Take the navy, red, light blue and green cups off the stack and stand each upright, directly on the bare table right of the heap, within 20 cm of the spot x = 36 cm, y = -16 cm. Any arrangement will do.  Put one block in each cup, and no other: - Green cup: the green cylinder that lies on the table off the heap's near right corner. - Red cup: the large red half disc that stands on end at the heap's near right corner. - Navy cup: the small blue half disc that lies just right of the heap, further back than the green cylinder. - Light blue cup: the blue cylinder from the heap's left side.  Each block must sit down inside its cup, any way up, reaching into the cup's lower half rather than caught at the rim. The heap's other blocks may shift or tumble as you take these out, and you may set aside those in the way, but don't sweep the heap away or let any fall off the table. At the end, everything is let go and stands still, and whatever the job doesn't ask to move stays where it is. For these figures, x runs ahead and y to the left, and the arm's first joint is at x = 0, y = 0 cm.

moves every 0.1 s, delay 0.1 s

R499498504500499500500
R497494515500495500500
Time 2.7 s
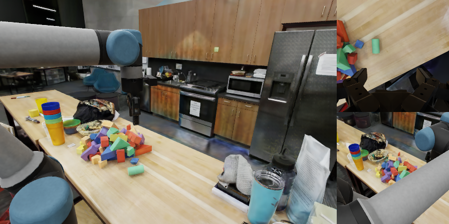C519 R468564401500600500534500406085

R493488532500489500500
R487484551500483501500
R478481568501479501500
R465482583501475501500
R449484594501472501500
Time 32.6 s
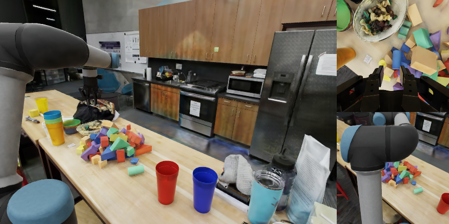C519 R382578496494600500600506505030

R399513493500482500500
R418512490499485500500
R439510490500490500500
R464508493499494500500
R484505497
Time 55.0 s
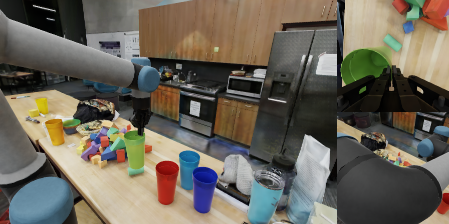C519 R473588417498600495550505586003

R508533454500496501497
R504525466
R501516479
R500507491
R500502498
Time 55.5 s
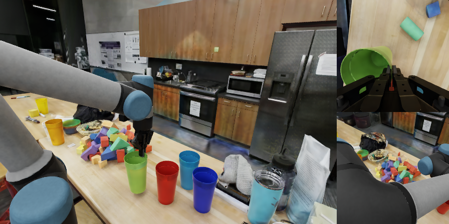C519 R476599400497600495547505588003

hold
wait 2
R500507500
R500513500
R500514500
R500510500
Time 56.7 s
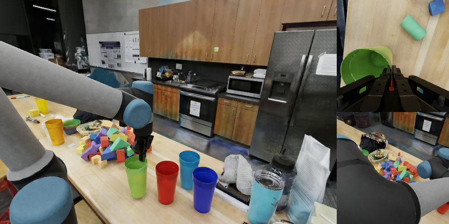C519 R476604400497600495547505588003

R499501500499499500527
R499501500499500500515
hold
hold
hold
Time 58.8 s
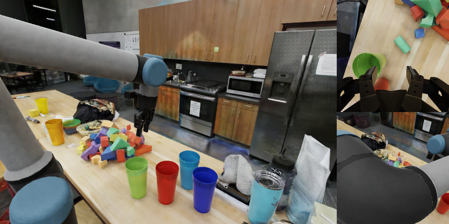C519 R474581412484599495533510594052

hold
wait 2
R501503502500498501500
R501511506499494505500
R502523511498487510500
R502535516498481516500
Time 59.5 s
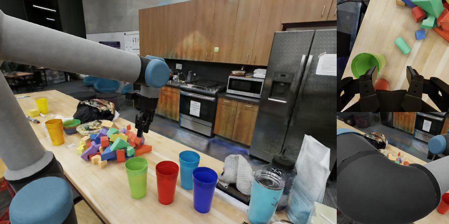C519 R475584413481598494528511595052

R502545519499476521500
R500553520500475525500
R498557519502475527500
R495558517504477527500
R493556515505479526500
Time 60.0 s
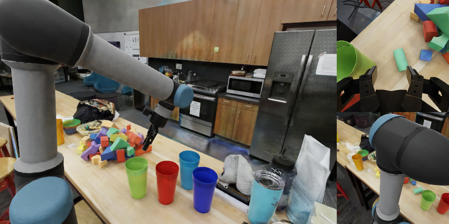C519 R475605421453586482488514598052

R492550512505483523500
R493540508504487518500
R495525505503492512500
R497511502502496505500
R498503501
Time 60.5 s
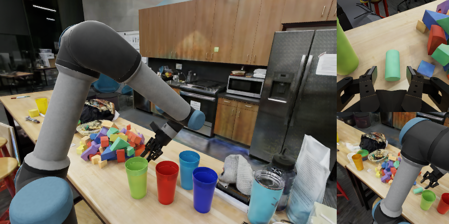C519 R472623425434571475465501594052

hold
hold
hold
R497506499
R495511498
R494516498
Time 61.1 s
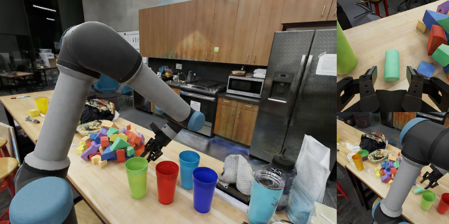C519 R472624425434571475464500593052

R493516498
R495513498
R494512497
R495513498
R494514497
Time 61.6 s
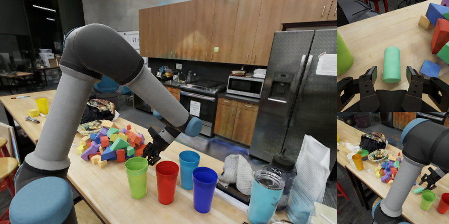C519 R469630424434571475464500593052

R495512498
R495510498
R497507499500501501460
R498503499500501501460
R499501500499501500460
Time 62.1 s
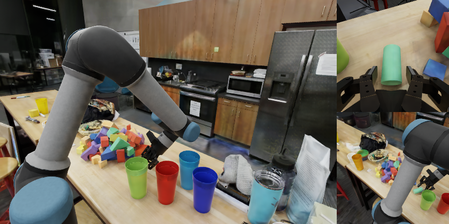C519 R468634424434571475465500594043

R499501499499500500465
R500501499499500500467
R500501499500500500468
R500500500500500500468
hold
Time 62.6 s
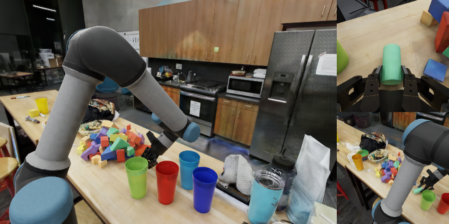C519 R468634424434571475465500594032

hold
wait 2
R503492501
R506483502
R511466503
R514454504
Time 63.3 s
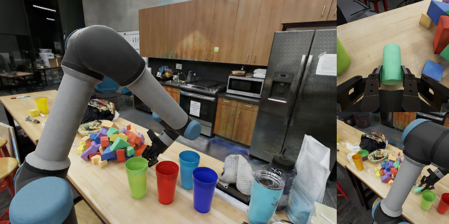C519 R469631424433570475465500594031

R508445496500503493490
R500444487500506488490
R493443477499509483490
R493444476499509483490
R491444475499509483490
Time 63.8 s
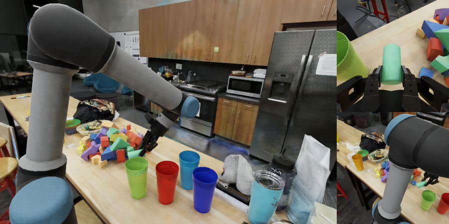C519 R470608420442579479472506596031

R490445475500509483490
R490445475500509483490
R490446475499509483490
R492453478499507486490
R492460481499506488490
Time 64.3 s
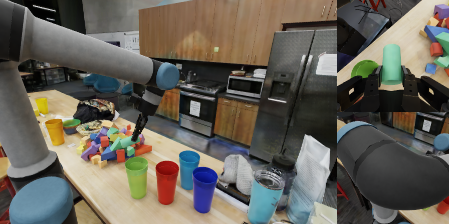C519 R465584409462591484488512599031

R496477490500503493490
R498489496500502497490
hold
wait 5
R500501498499501498490
R502506494497502493490
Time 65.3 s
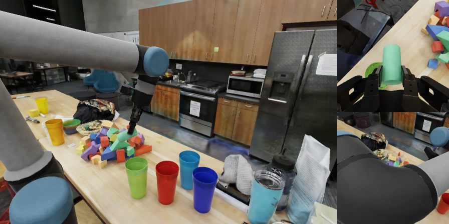C519 R464576405469594485493513599031

R504512488494505485490
R507517484492508478490
R509518481492512472490
R511517480493514468490
R512513480497516465490
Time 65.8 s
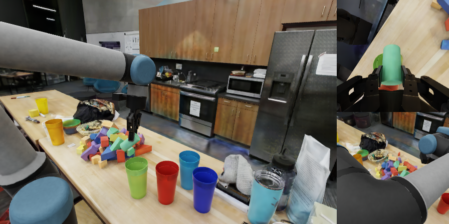C519 R467582399495597478510522597031

R512509481500516465490
R512504483504516466490
R509501486505514471490
R506498489506512477490
R503499493504507486490
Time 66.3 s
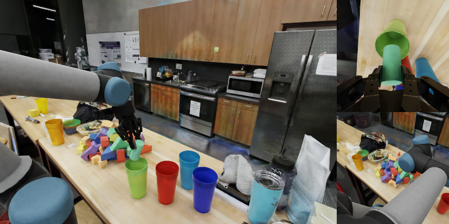C519 R472584392537590476542507591031

R501500497502503493490
hold
hold
hold
hold
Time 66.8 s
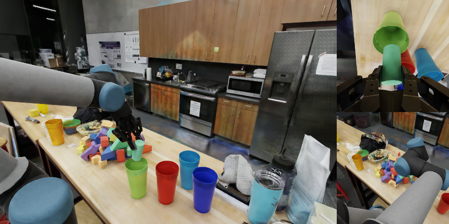C519 R473584390545586477546500589031

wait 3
R500506499
R499512499
R499517499
R499517500
R500517500
R500512500
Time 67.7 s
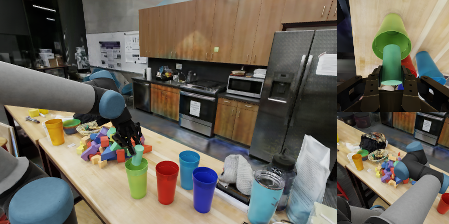C519 R472589390545586477546500589031

R500512500
R500513500
R500517499
R500517499
R500517500
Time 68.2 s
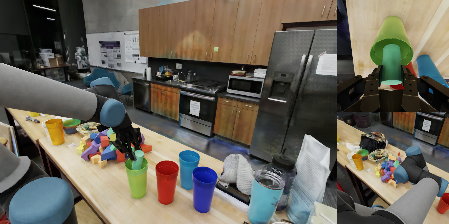C519 R472596390545586477546500589031

R501515500
R501514500
R500515499
R500512500
R500510500
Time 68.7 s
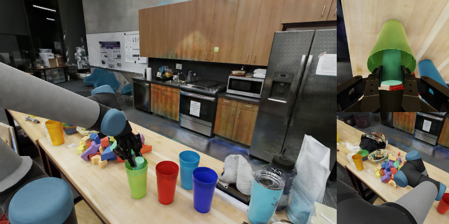C519 R472602390545586477546500589031

R500508500
R500507500500500501514
R500503500500500501509
R500500500500500500509
hold
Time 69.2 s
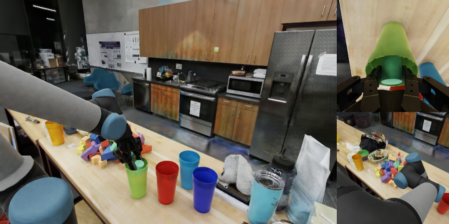C519 R472605390544587477546500589039

hold
hold
hold
hold
hold
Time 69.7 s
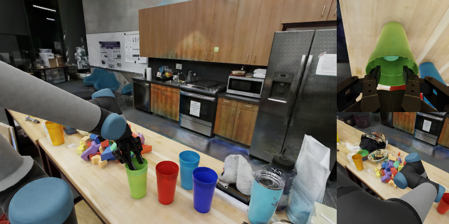C519 R472605390545586477546500589040

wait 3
R501491500
R501481500
R501465503501500501508
R500457506501500503508
R499454519503498508508
R498459530504497512500
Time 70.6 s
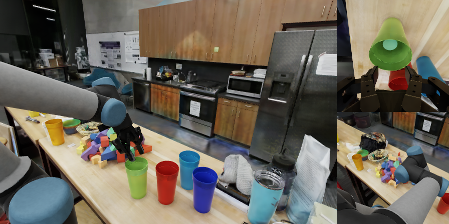C519 R472593392542588477546501589048

R499467533505497513500
R499473528504498511500
R500486515502499506500
R500494507
hold
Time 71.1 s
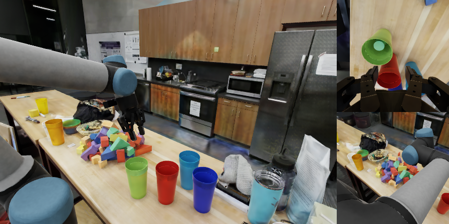C519 R472580403529594484542502591048

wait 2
R499505503500499502500
R498515511499497508500
R496529521499494517500
R495543532499492526500
R493552539502490532500
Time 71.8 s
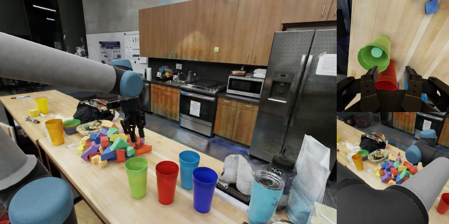C519 R471587407518597484537509592048

R492557544505490536500
R492558547508491537500
R494557548511494537500
R497552546513496535500
R500546542515499532500
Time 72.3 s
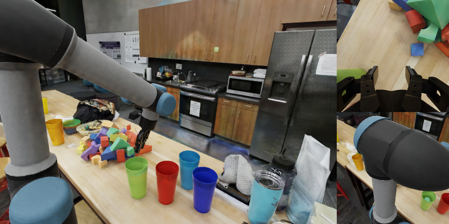C519 R468612428465594493518513597048

R502538536515500526500
R504529528512502519500
R503518517508502511500
R502508507503501505500
R500502502
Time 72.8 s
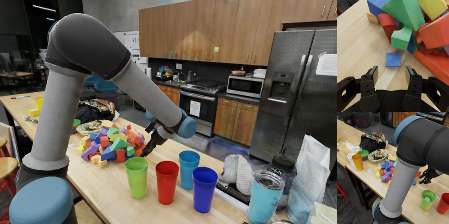C519 R469626441437577510516501599048

R500501500
hold
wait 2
R496505501
R493509501
R489513502
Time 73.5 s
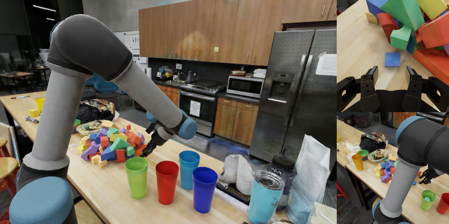C519 R468627441437577510516501599048

R489513502
R490511502
R490511501
R489512501
R489512502
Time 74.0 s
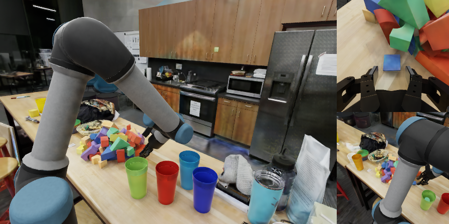C519 R464632442437577510516500599048

R491510502
R492508501
R494505500500501500460
R497502500500501500460
R499500500500501500460
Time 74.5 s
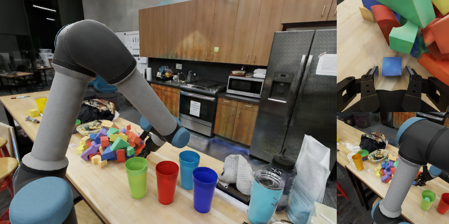C519 R461635442437577510517500599040

R499500500500500500467
R499500500500500500470
R500500500500500500470
R500500500500500500470
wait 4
R505493499
R509486498
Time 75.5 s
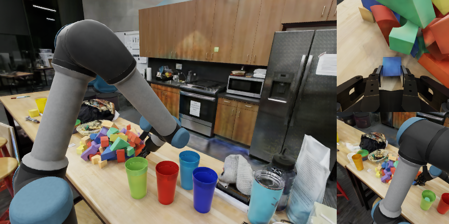C519 R461635442437577510517501599030

R519471497
R525463496
R528453492498505497490
R526450487496509495490
R523447483494513493490
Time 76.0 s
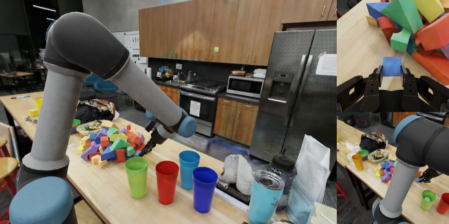C519 R469622440438578511520502598030

R522447482494514492490
R520447482494515492490
R521447482494515492490
R518454485495512493490
R516461487495510494490
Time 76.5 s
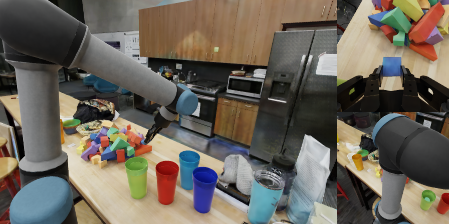C519 R478599432450585516541508591030

R509477493497506496490
R505489496499503498490
R501498499
hold
hold
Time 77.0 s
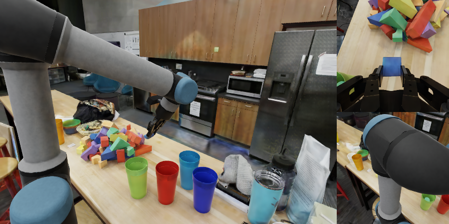C519 R481591430455588516548508588030

hold
R515500492498504497490
R550501469492515491490
R594501435486530483490
R621498401480542477490
R583497426486530484490
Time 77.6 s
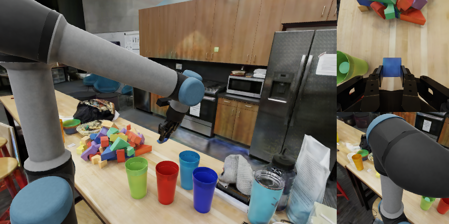C519 R502591415471595515567510573030

R573493418486531484490
R562490418487530485490
R562488413487532484490
R528493457494516493490
R506499488499504498490
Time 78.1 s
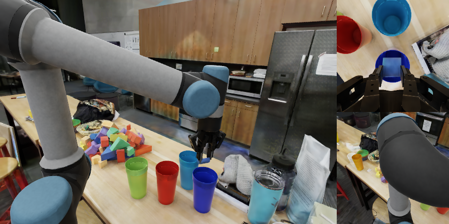C519 R534588379499600500595501532030

hold
hold
hold
hold
R500506500
R500512500
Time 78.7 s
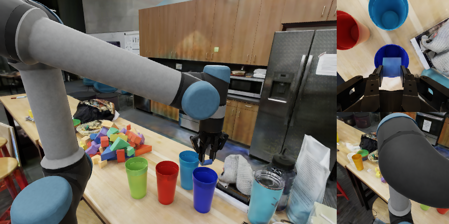C519 R535588377500600500595500530030

R500517500
R499518500
R499518501
R499518501
R500518501
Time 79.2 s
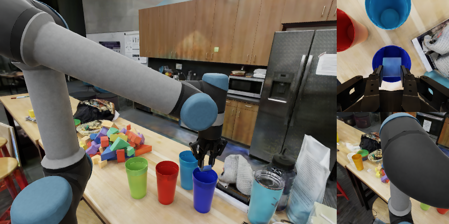C519 R535593377500600500595500530030

R499518500
R499519500
R499519500
R500514500
R500514500
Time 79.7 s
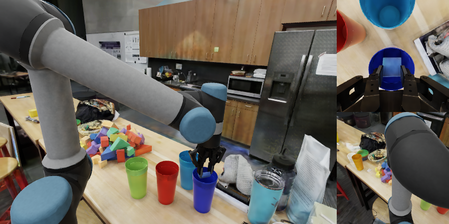C519 R535601377500600500595500530030

R500515500
R499513500
R499510500
R499509500
R500508500500500501514
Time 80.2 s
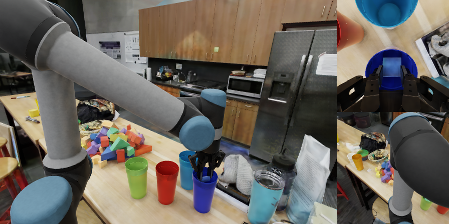C519 R535606377500600500595500530030

R500504500500500501510
R500501500500500500510
R499501501500500500505
hold
hold
